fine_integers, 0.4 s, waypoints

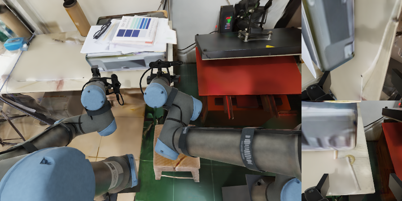R 485 72 282, 76 -2 -65, -1 -100 2, 88. L 454 399 313, 70 37 -60, -64 -3 -77, 88. Camera -4 3 936, 47 17 -87, 8 -99 -15
48525,7218,28213,28346,-27,12947,8760,45355,39858,31282,-17507,14225,-4382,8760

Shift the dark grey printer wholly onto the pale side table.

46689,6532,29524,28345,-26,12968,8723,45345,39884,31261,-17506,14224,-4382,8760
